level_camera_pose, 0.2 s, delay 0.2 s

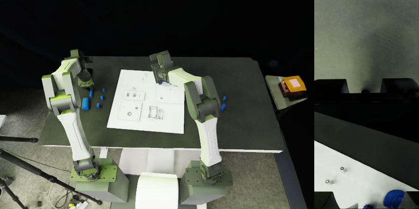R 7 835 680, -28 68 67, 93 0 38, 33. L -377 861 624, -2 95 31, 100 -1 9, 12. Camera 878, -1 85 52, 100 1 0
R502709420472568567593500538033 L406715406498595531600499509012

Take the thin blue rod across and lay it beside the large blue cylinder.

R502712419474571565593500537033 L406715406498595531600499509000
